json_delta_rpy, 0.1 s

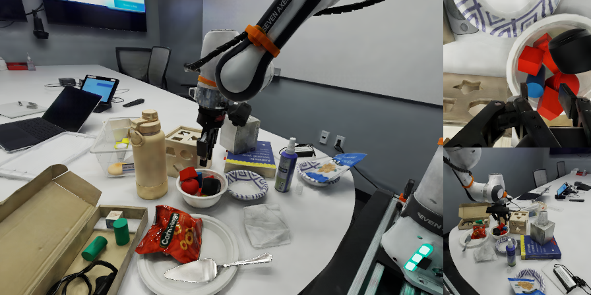R 513 174 121, 6 4 -100, -53 85 0, 40. Camera 75 565 446, 63 -65 -43, -70 -71 6

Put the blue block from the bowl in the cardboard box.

{"arm": {"position": {"x": 1.4, "y": 0.3, "z": -5.1}, "rotation": {"roll": 0.3, "pitch": -0.8, "yaw": 1.8}}}
